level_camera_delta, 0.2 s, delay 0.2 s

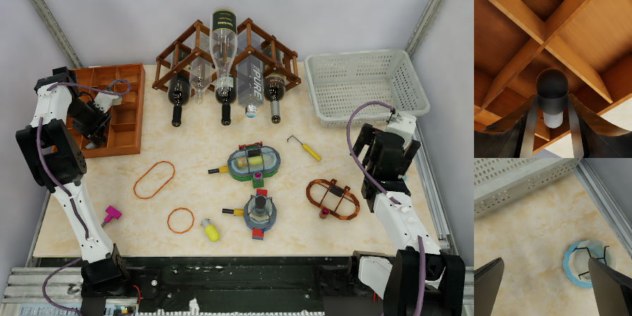R 359 828 481, 41 42 81, 90 -1 -44, 88. L -479 913 587, 17 98 14, 76 -4 -65, 32. Camera 957, -3 87 48, 100 4 0

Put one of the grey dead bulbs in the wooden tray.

R531514483463509522492 L497501508504500501468
